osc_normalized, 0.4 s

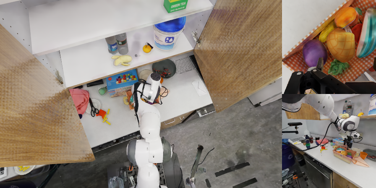R 682 -114 172, 6 17 -98, 57 80 17, 89. Camera 202 4 1356, 39 -7 -92, -17 -99 0

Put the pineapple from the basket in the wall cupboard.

[0.020, 0.040, -0.253, 0.000, 0.000, 0.000, -1.00]
